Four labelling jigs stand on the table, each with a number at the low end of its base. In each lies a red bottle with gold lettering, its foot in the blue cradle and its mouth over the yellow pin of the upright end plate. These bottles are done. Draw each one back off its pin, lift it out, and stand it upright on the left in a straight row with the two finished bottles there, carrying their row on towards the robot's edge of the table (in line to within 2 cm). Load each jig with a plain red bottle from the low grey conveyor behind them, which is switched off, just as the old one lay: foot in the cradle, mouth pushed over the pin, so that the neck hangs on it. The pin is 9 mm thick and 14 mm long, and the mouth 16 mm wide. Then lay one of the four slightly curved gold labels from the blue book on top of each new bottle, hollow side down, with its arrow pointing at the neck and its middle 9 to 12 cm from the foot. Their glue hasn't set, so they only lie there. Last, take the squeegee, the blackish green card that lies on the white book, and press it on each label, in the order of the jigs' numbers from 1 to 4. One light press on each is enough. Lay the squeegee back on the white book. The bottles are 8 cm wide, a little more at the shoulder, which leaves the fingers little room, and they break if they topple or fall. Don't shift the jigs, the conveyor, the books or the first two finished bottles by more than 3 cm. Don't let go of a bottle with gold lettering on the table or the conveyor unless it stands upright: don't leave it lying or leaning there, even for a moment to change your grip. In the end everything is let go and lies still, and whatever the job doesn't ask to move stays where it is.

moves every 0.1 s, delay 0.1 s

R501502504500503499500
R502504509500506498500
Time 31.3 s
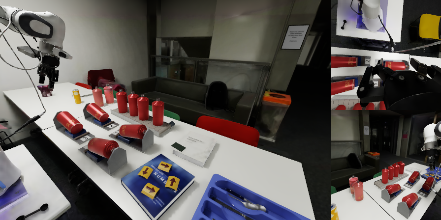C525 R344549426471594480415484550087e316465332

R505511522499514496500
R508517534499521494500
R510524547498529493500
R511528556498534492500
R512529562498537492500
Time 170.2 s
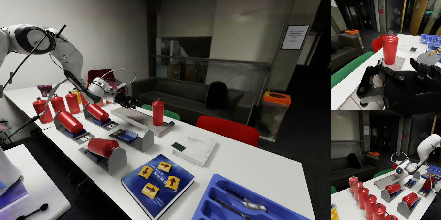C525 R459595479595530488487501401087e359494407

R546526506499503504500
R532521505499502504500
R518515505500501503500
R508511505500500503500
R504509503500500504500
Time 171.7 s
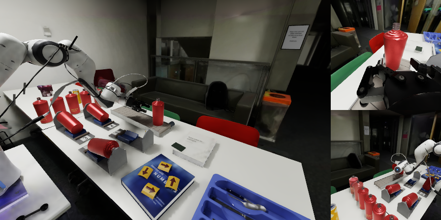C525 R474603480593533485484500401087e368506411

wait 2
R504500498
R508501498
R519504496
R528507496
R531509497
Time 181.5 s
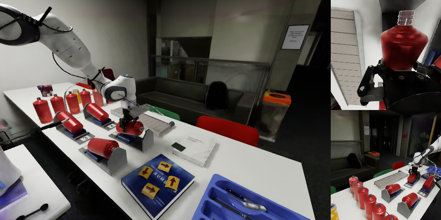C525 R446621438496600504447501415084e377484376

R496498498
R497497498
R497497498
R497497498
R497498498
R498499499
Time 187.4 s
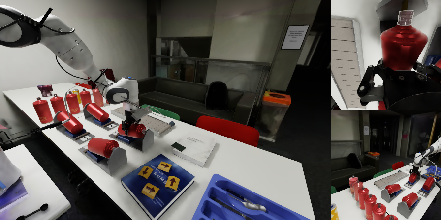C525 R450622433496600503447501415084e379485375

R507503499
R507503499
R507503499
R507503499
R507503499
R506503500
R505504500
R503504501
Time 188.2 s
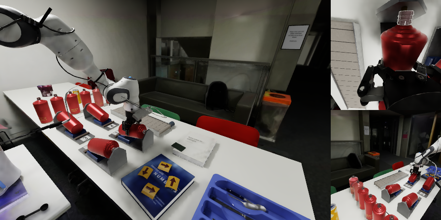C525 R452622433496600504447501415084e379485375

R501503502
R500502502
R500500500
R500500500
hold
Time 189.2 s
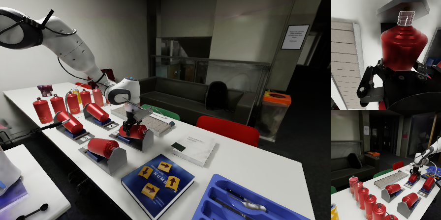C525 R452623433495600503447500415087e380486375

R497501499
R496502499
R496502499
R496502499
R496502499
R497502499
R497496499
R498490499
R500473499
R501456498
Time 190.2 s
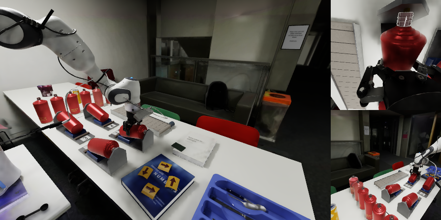C525 R452623433495600503447500415087e380486375

R504437496501502500500
R506425494501504500500
R514429484501511500500
R521438475501518500500
R536459460501530500500
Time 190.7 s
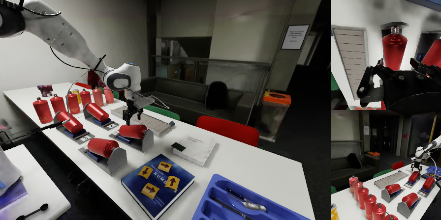C525 R456602430496600502443500418087e373479372

R547476449501539500500
R557491440500547500500
R564499436500551500500
R568503436500554500500
R571506438501555500500
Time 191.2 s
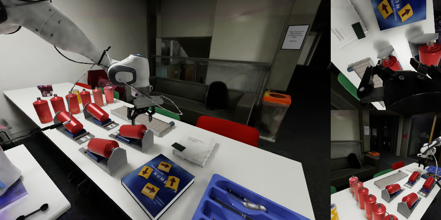C525 R471594409499600501414500450087e372477367

R571509441501554501500
R570511444501553501500
R563518452500547501500
R557525460500541500500
R544537472501532500500
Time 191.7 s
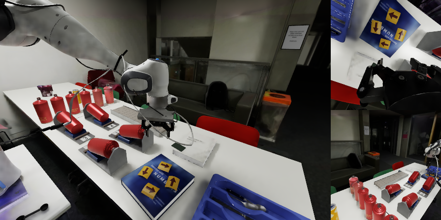C525 R494596380501600499402501518087e384486364

R534545481501525500500
R522555491502517500500
R515560497502511499500
R511558501502507499500
R509553501502505498500
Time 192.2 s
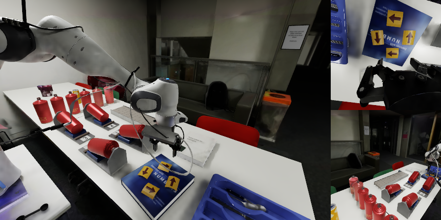C525 R500614372498600498409499540087e394497364

R508541502502504498500
R507530503502503497500
R507519504503503497500
R507512505503503498500
R506507505503503498500
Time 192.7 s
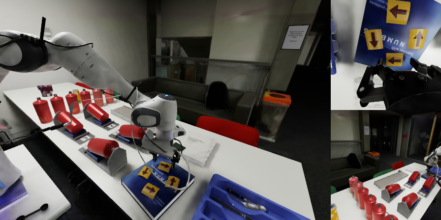C525 R500628371498600497409500541087e398504365

R507504505503503498500
R507503505503503498500
R507503505503503498500
R507503505503503498500
R507503505503503498500
R507503504503503498500
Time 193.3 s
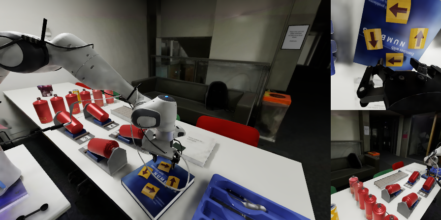C525 R500629372499600498409500542087e398504365

R505502502502502499500
R504501500
R502500500
hold
hold
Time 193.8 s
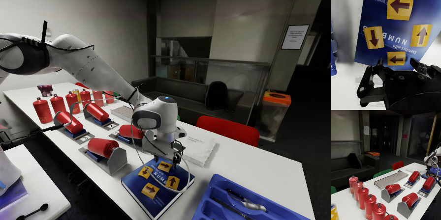C525 R502629372500600500410500544087e399505364

hold
hold
R499500499500500500460
R499500499500500500460
R499500499500500500460
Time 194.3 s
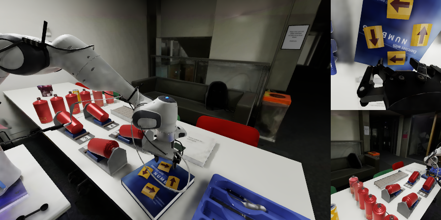C525 R502629373500600500410500544085e399505364

R499500499500500500460
R499500499500500500460
R499500499500500500460
R499500499500500500460
R499500499500500500460
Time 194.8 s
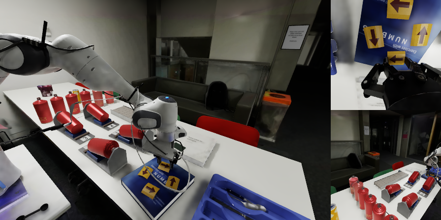C525 R502629373500600500410500544057e399505364

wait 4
R498492500
R498484500
R494460502
R490438504
R476424507499500500490
R462418509498501500490
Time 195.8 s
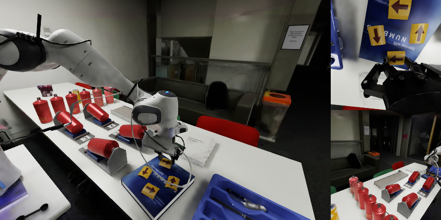C525 R503621374502600501410501544057e396501364

R443427512496502499490
R428438512495503498490
R411456512493504496490
R400468512493504494490
R389480513493505492490
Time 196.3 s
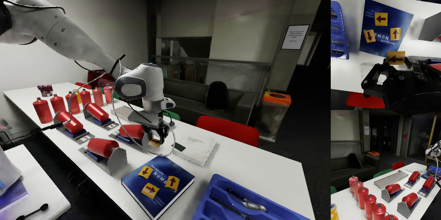C525 R487598381506600499412505547057e378482365

R382486513494505491490
R379488514494506490490
R378488514495506489490
R386491512495505489490
R395493511496505489490
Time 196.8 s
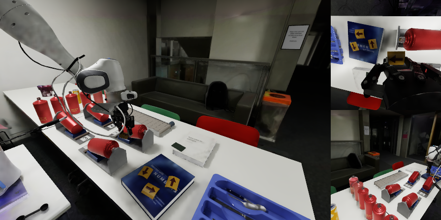C525 R449596390514598488417518553057e351467361

R415501507497504490490
R434507504498503491490
R458514499498502493490
R476519496499501495490
R491517496499500496490
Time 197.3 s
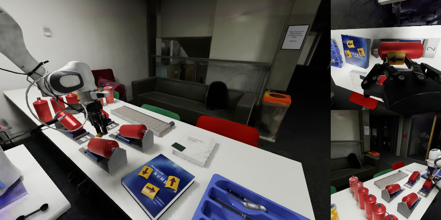C525 R421600395522596483422528556057e335463354

R500514496
R504509498
R505505499
R504501500
R505499501
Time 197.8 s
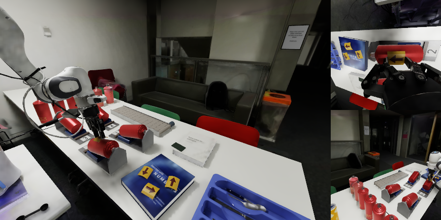C525 R419605394523596483422529556057e337463355

R505498501
R505498501
R504498501
R503498501
R503499501
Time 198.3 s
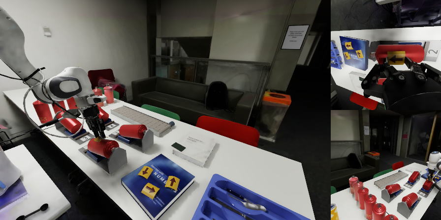C525 R420605394525595483422530555057e337463355

R502499500
hold
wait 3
R501503500
R502506500
R503508499
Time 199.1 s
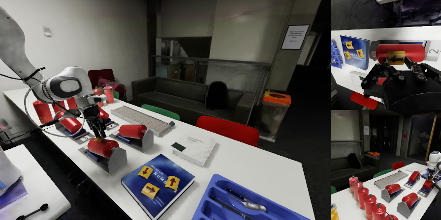C525 R420604394525595483422531555057e337463356

R503510499
R503508500
R502508500
R503508501
R502506501
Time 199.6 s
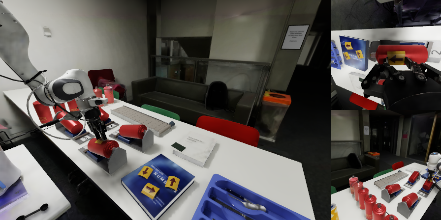C525 R421607393525595482422531555057e340463357

R502504501
R501502500
R500502500
R500502500
R500502500
R500502500
R500502500
R500503499501501501514
R500503499501501501505
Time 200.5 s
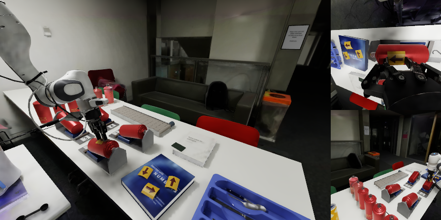C525 R422608394525595482422531555057e341464358

R500503499500501501505
R500503499
R499502499
R499502499
R499502499
R499502499
R499502499
R499502499
R499501499500500501519
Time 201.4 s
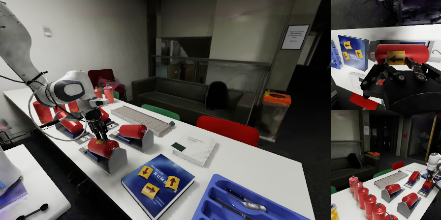C525 R422608394525595483423531555061e342464358

R499500499500500501519
R498498500500500501517
R498494501500500500508
R498484503
R496476504
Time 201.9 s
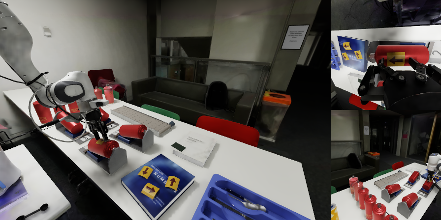C525 R421609393524595482422530555081e342464358

R501464502501504500500
R505454498501506501500
R520453491502512502500
R532455484503516503500
R551468474504522504500
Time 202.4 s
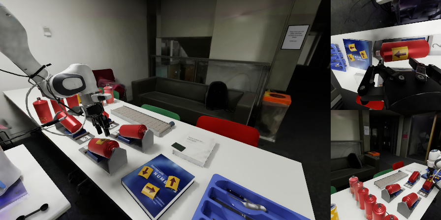C525 R427600393523596483429528564081e339463356

R566480468505527506500
R580492463506531507500
R589501462506533508500
R594506463506533508500
R597508466507533507500
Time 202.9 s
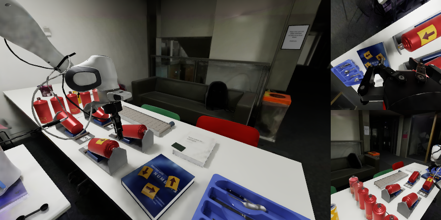C525 R449593379514598484455520587081e347465356

R598508469508533506500
R599506470509534505500
R597506472509533504500
R595506474509533504500
R584513480508529503500
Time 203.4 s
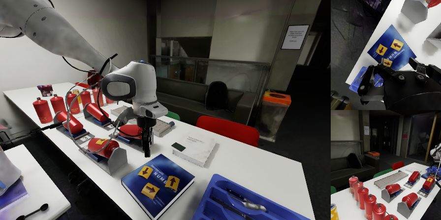C525 R487596358504600491503509600081e377480361

R574519486508525503500
R556529494507519502500
R542536499506514502500
R525544506505508502500
R513548511504504502500
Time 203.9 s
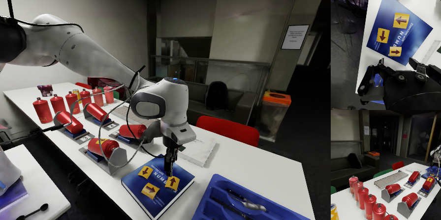C525 R508609348501600497531503595081e396499359

R506545514504502501500
R504539515503501499500
R503527514504501499500
R502516513504500499500
R503505513504500499500
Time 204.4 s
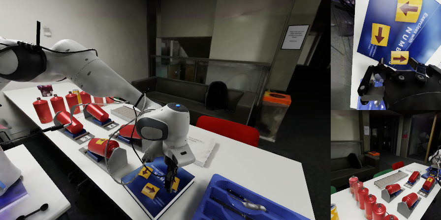C525 R508629348499600497534504594081e402511360

R503499513504500498500
R503499512504500498500
R503499512504500499500
R502499512504500499500
R502498512504500499500
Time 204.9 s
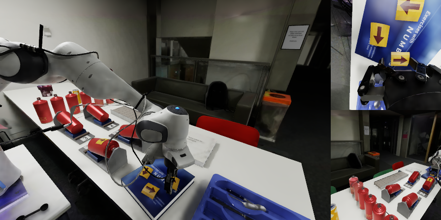C525 R508631348499600497534503594081e403512360

R503494512504500499500
R503490513504500499500
R502491511503499499500
R501491507
R499493503
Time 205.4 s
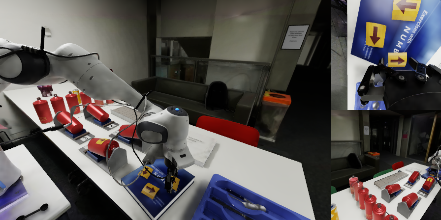C525 R509632350500600499535501594081e403513360

R498495501
R497497500
R496499499
R495500500
R495501500
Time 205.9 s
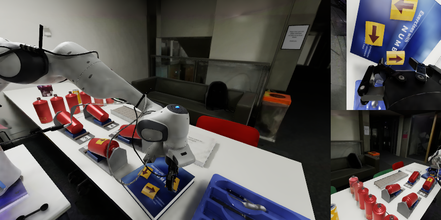C525 R510630351501600500534500594081e403512360

R496500500
R497500500
R498499500
hold
hold
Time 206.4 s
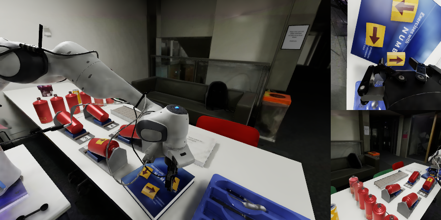C525 R509630351500600500533500594081e403512360

hold
hold
R500500500500500500460
R500500500500500500460
R500500500500500500460
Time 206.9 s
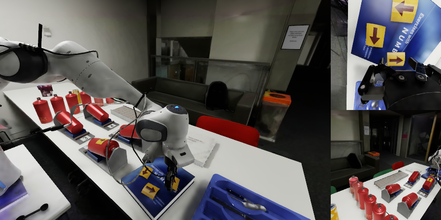C525 R509630351500600500533500594074e402511360

R500500500500500500460
R500500500500500500460
R500501500500500500460
R500501500500500500460
R500501500500500500460
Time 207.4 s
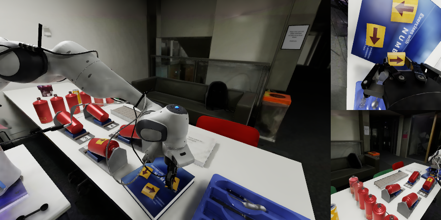C525 R509630351500600500533500594057e402511360

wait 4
R500492500
R499484501
R496461503
R492440505
R483427512500498500490
R473422517499497500490
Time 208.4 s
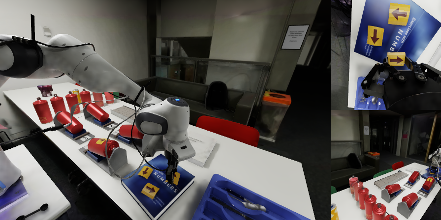C525 R509620352500600502533498594057e400506360

R460432526499494501490
R450444533499491501490
R439461542499487501490
R431474548500485500490
R424486556500482499490
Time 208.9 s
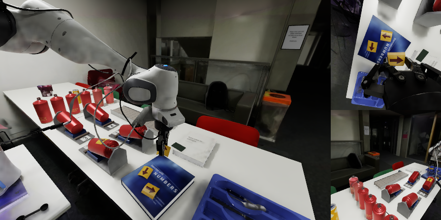C525 R496598368499600506524495597057e386488363

R422492561501481498490
R421495564502480497490
R421495564502479496490
R423494563503479496490
R424494562503479496490
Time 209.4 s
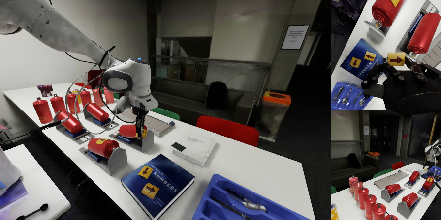C525 R468596396495599510499490599057e369475366

R427493563503480496490
R429493564504480496490
R430494566504480496490
R431494568505481497490
R432494569506481498490
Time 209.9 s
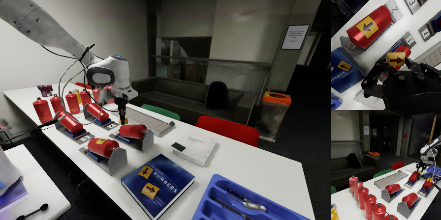C525 R438595424492599513471485595057e355469368

R433494570506481499490
R435495571506481499490
R436495572506481499490
R436496574506481500490
R437496575506482500490
